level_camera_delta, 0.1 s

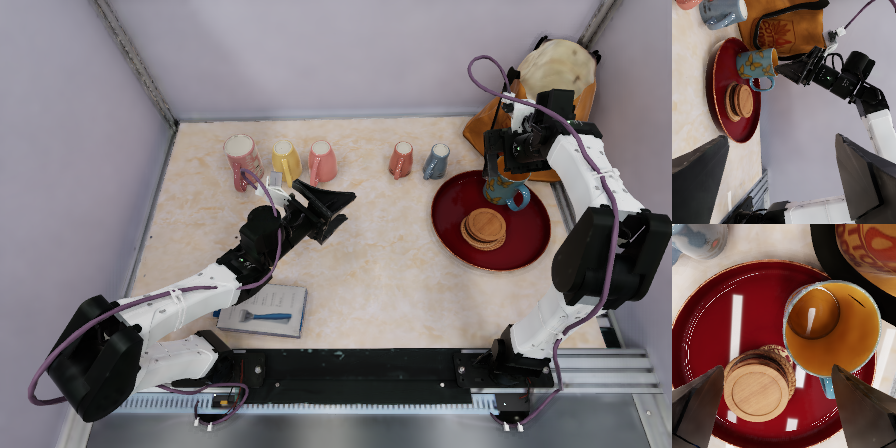R 371 704 533, -7 83 55, 99 1 12, 87. L -9 629 392, 65 11 75, 22 -98 -5, 86. Camera 855, -3 87 49, 100 4 0

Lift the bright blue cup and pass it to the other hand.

R503485514493504499460 L504470516500490484501
